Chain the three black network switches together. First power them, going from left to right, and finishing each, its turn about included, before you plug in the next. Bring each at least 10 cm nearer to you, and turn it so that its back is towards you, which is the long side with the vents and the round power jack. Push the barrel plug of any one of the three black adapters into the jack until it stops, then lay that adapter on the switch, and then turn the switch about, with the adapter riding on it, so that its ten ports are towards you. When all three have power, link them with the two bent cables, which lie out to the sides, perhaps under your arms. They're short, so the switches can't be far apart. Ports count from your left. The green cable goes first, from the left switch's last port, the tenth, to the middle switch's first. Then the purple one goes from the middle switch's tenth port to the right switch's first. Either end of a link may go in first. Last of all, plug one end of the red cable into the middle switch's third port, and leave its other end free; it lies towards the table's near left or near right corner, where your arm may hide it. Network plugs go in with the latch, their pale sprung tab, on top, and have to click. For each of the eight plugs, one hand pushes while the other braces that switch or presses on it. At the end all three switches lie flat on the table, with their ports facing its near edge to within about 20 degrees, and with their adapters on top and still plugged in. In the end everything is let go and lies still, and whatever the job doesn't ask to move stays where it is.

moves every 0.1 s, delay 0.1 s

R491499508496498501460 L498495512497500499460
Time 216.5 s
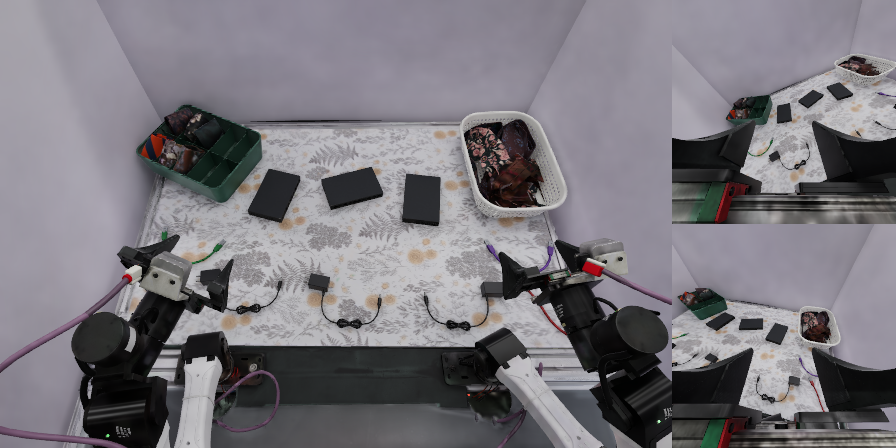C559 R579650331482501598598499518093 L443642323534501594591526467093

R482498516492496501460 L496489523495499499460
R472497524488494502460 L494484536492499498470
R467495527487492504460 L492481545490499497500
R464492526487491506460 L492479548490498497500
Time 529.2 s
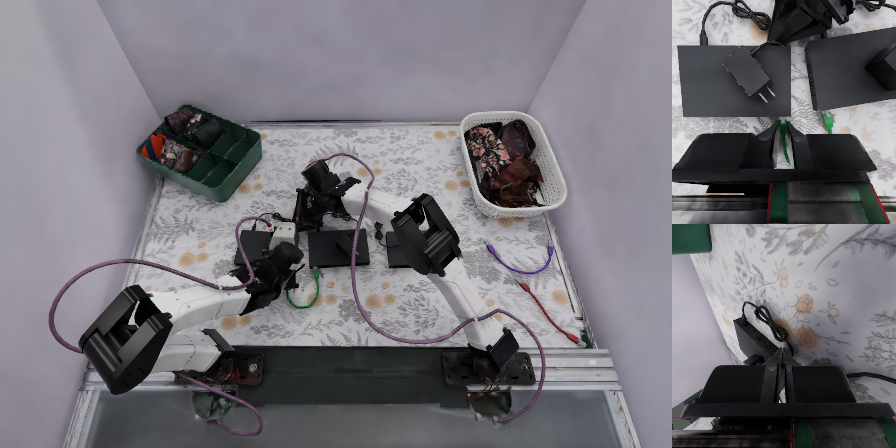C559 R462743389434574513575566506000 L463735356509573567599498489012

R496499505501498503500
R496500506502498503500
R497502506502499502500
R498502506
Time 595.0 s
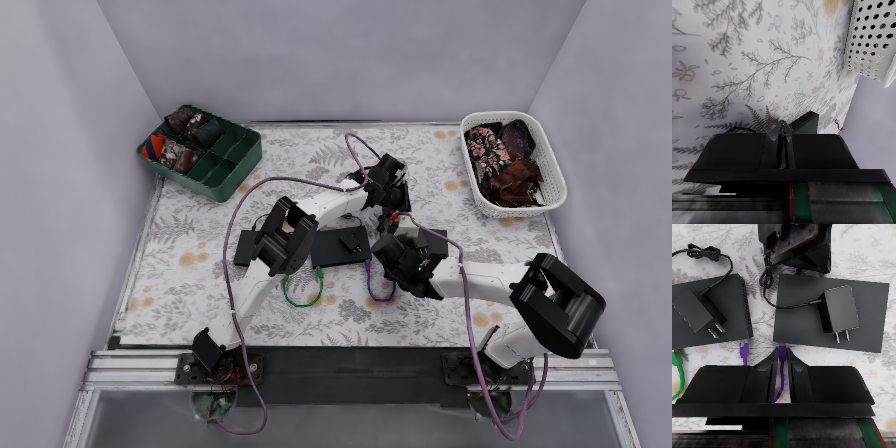C559 R534737363498571571600506497011 L548737393566574515575436484000

R506505496498500496490 L497505497497499503500
R505503498499500497490 L497504497497499502500
R504502500 L497504498498499502500
R503501500 L498506498
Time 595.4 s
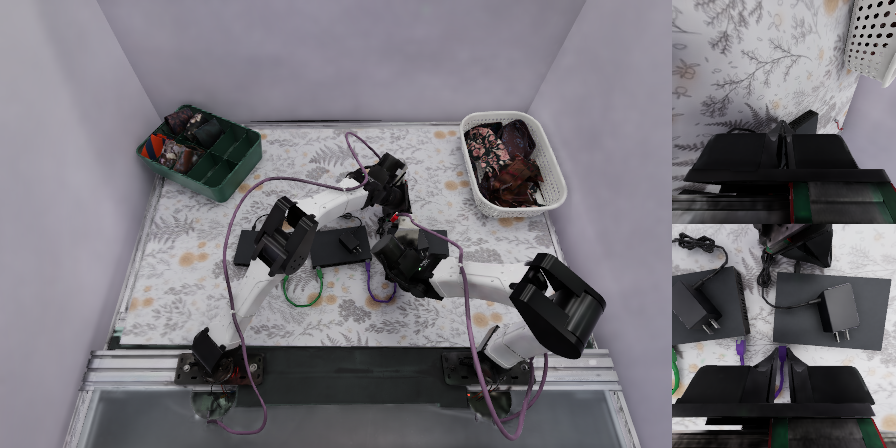C559 R535738362498572569600505497011 L547737393565574514576436485000

R503501501 L498506498
R502501500 L499505499
R502501501 L499505499
R502501501 L499504499
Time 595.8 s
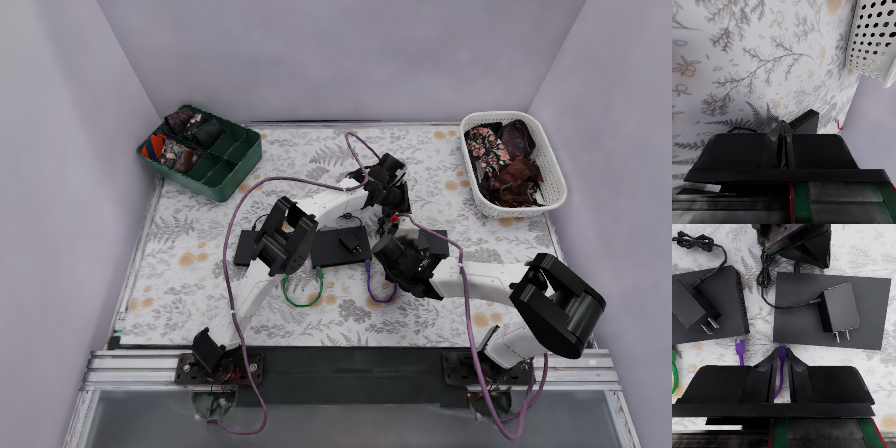C559 R535738362498572569600505497011 L547737392565575514576437485000

R502501501 L499504500
R502501501 L499504499
R502501501 L499504499
R502500501 L499504499
R502500501 L500504499
L500504499
L500503499
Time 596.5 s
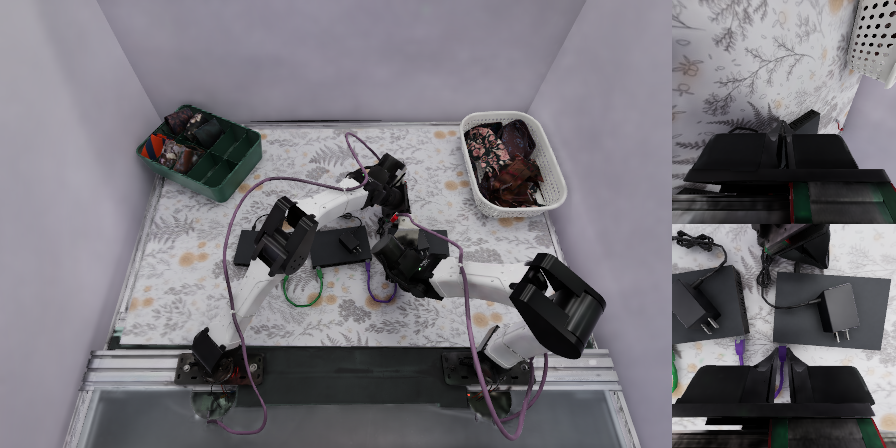C559 R535738362499572569600504498011 L547738393564575514576437486000

hold
hold
hold
hold
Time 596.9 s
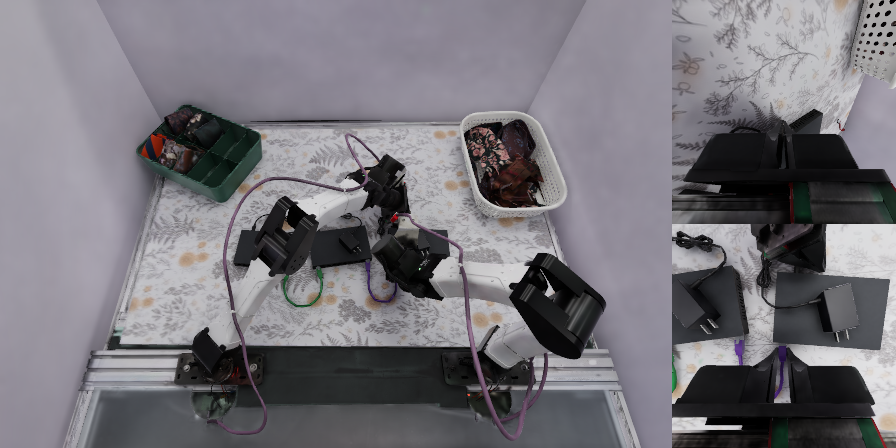C559 R535738362499572569600504497011 L547738392564576514577437486000

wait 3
R500502500
R501502500
R501503499
R500504498
R500504496
R500504495
R501504495
R500504495
R501504495
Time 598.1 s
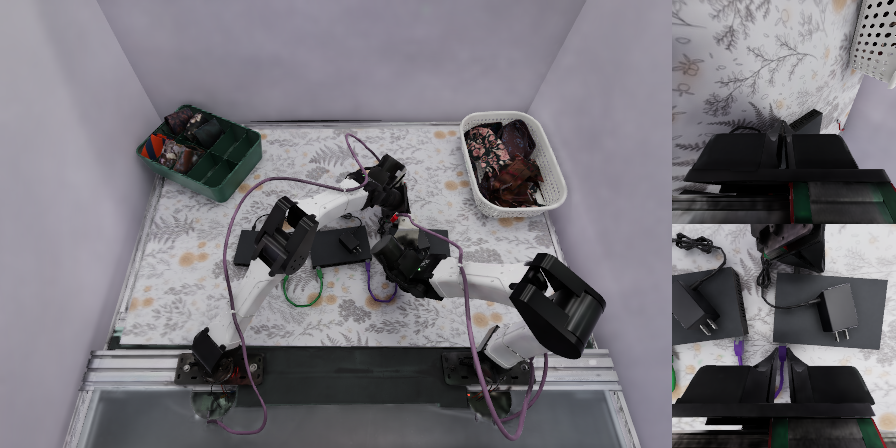C559 R536737362500572570600503497011 L547738392564575514577437486000

R500504495
R501505495
R501505495
R500504496
R500503497
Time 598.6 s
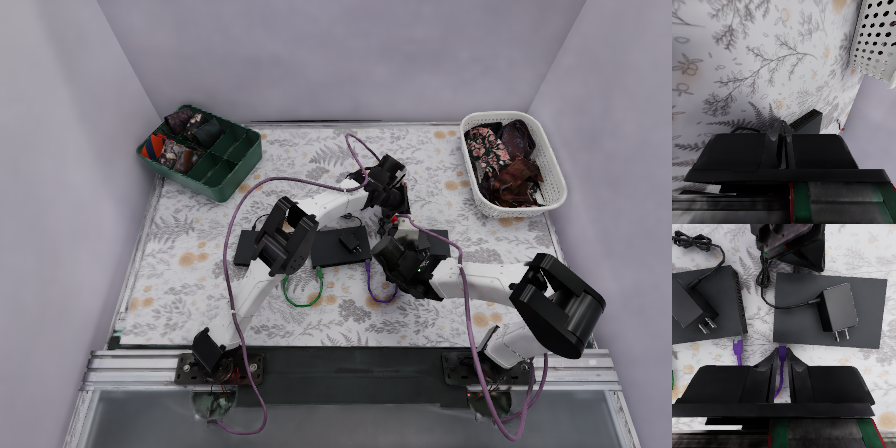C559 R536738362500572570600502497011 L547738392564575514577437486000

R499502498
R499502498
R499502498
R499502498
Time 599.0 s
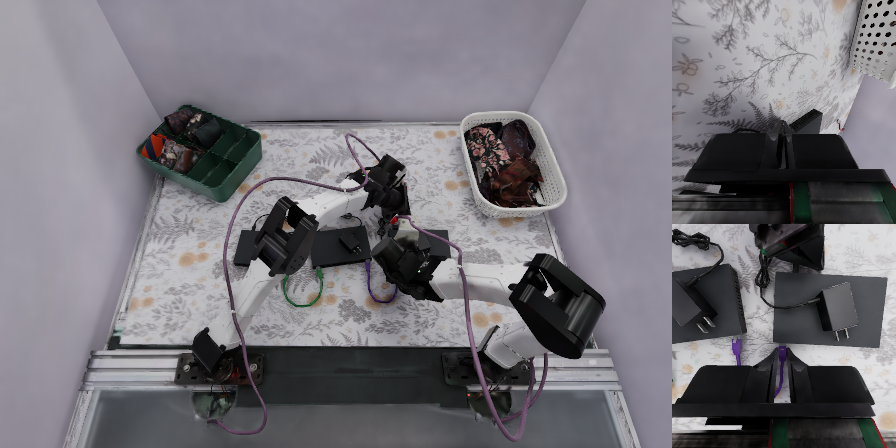C559 R536738362500571570600502497011 L547738392564575514577437486000

R499502498
R499502498
R499502498
R499501498
R499502498
R499501498
R499501498
R499501498
R499501498
R499501498
R500501498
hold
R500500499499500500517
R500500500500500500517
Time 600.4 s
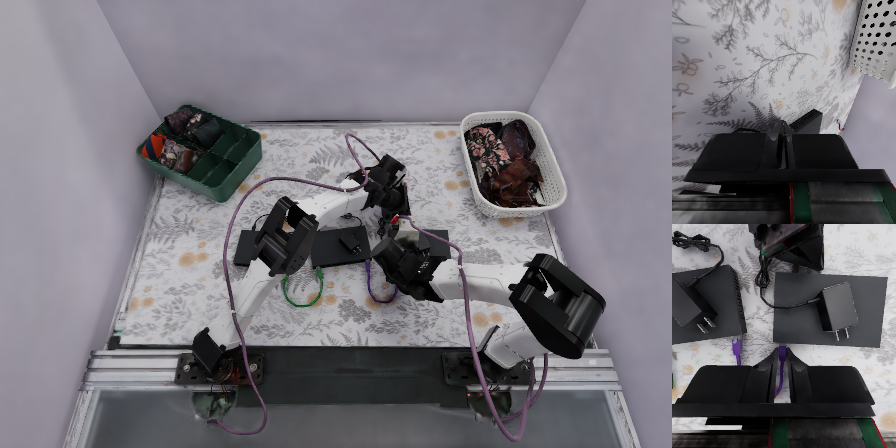C559 R536738362500571570600503496011 L547738392564575514577437486000

R500500500500500500516
R503499502
R504498502
R504498503502500497500
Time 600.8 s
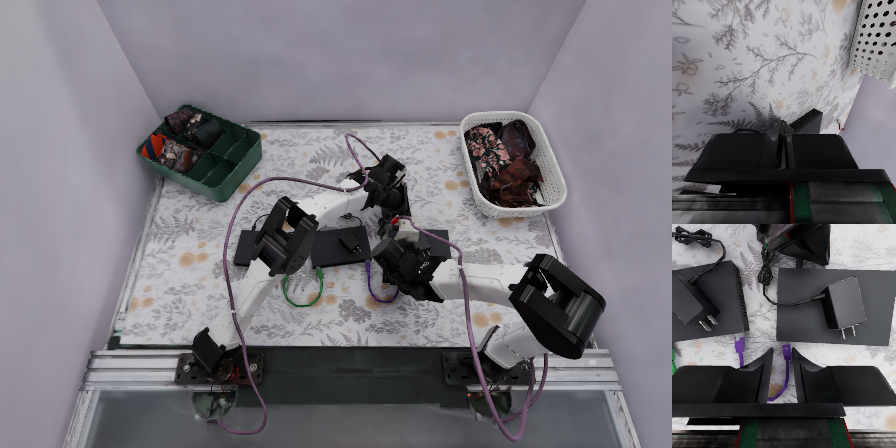C559 R535739361498573569600506497028 L547738392564575514577437486000

R504497503502500497500
R504498503502500497500
R504498503
R504498503
R503498503
R503498502
R502498502
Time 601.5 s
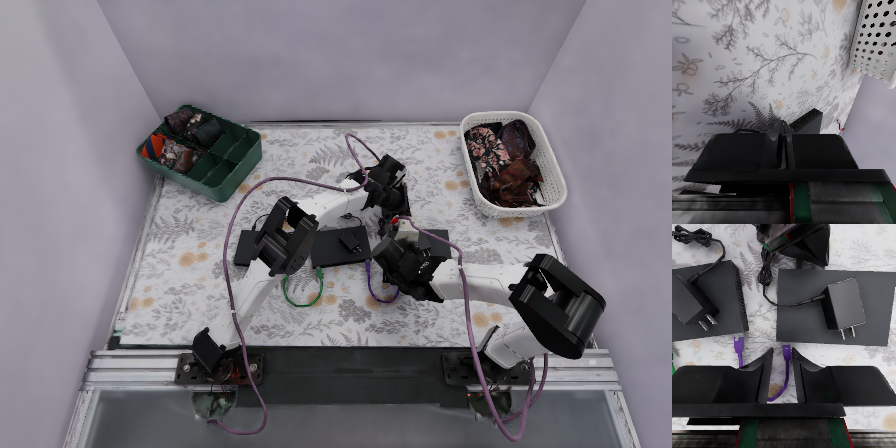C559 R535738361499572569600504497028 L547738392564575514577437486000

R502498502
R501499501
hold
hold
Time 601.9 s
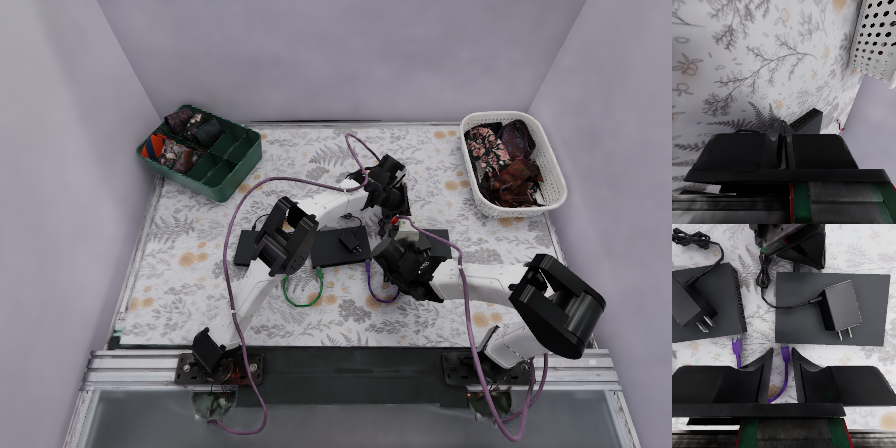C559 R536738362500571570600503497028 L547738392564575514577437486000

hold
R500499500499504500472 L500499497
R501499500499507500472 L500500494
R501499500499509500481 L500500492
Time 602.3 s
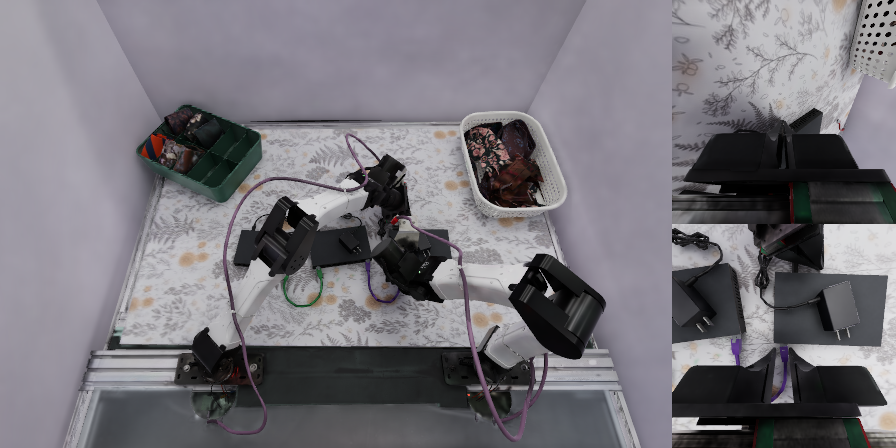C559 R537738361501571570600502496012 L547739392564575514577437486000

R499499500499507500489 L500498493
R498499501499506500489 L499497494
R497499503500504501489 L498497493
R496499503500504501490 L497497494
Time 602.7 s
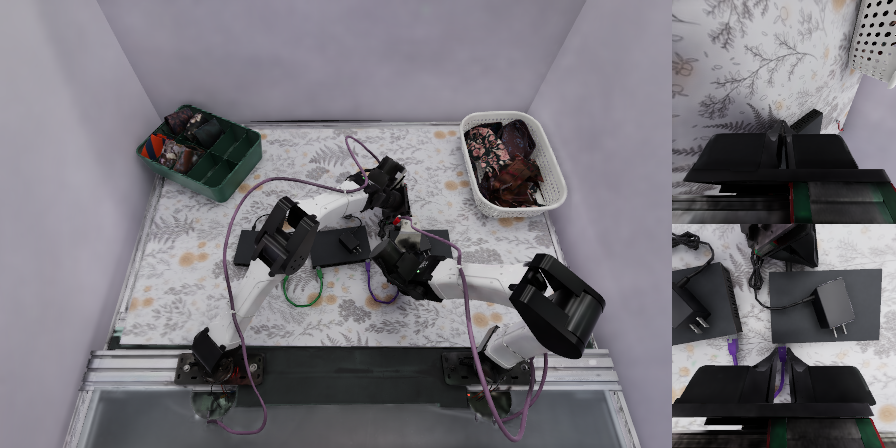C559 R538738361504572569600502492012 L548739392566574514575436486000

R496499503500503501490 L497497494
R496499503 L497497494
R496499502 L497497494
R497499501 L497497496
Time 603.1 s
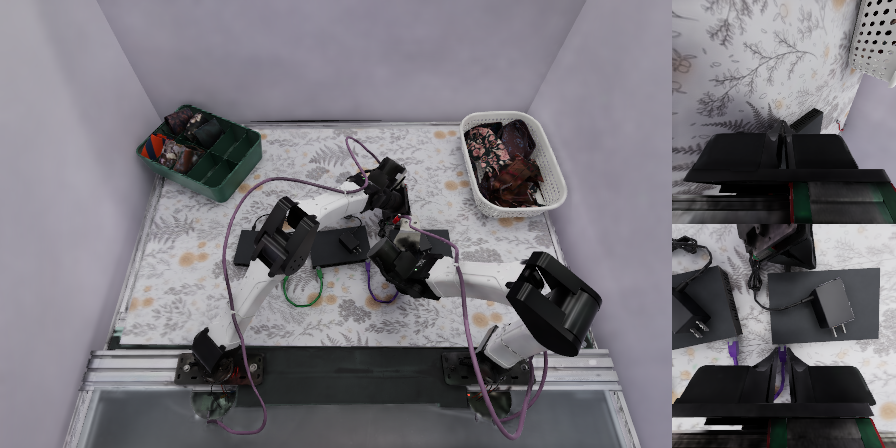C559 R537738361507572569599501489012 L548739391565575515576436486000

R497499501 L497498498
R497499501 L498497500
R497499501 L498497501
R497500501 L499497501
